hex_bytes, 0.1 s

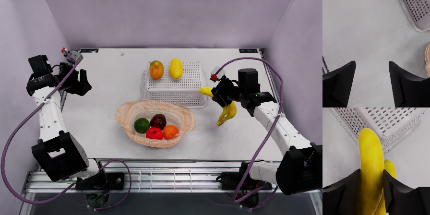R 222 758 528, -54 59 60, 61 -22 76, 36. L -338 694 545, 34 59 73, 91 -1 -42, 59. Camera 933, -2 85 52, 100 2 0

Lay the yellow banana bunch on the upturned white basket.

8BA86685B7D67EB832DEB8008008008008008004C2
